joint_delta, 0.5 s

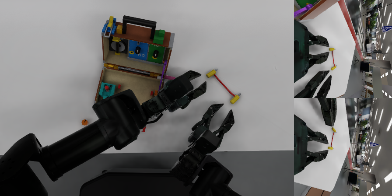R joints -12 -34 63 -94 -42 -20 -90, 415 -270 28, 72 -61 -32, -63 -78 6, 29. L joints -44 13 -74 -74 42 18 4, 510 -189 34, 50 -72 -49, -82 -57 -1, 25. Camera 303 -1 843, 17 -1 -98, 2 -100 2

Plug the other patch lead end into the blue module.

R532552442532528479500501 L499501498500502498501501
